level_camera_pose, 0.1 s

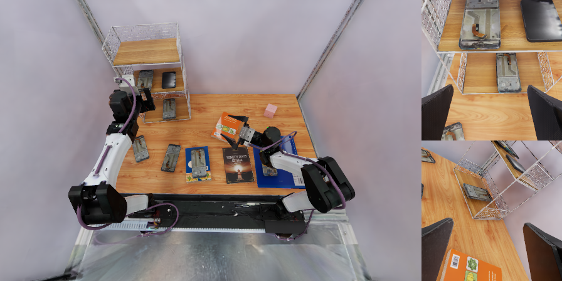R 66 612 438, -93 -14 34, 35 -63 69, 84. L -322 553 549, -8 20 98, 100 0 8, 84. Camera 864, -1 86 51, 100 1 0
R516653360407486534535437569084 L420638387492520598600500508084

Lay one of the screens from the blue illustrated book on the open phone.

R516653359407486534535437569084 L425646379487531594599503513084
